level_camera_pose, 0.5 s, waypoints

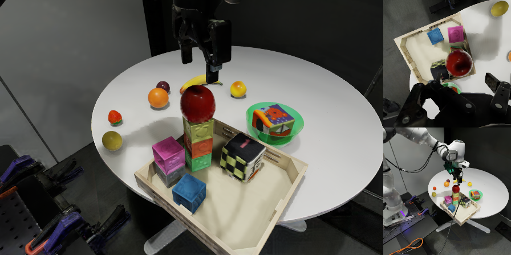R 9 192 375, 1 100 1, -48 0 88, 88. Camera 461, -2 66 75, 100 2 0
R502548344501600501452500588088

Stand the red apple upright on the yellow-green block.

R501543343500600500452500588088
